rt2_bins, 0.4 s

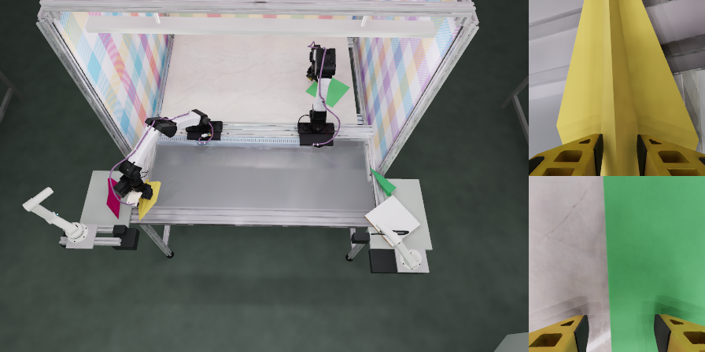R 341 -318 15, 14 -9 -99, -61 -79 -2, 44. L -430 557 24, -12 -6 -99, 23 97 -9, 24. Camera -1155 -36 1700, 45 0 -89, 2 -100 0

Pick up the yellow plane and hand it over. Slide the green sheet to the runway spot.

0 128 128 128 128 128 128 135 127 128 128 129 128 128 189
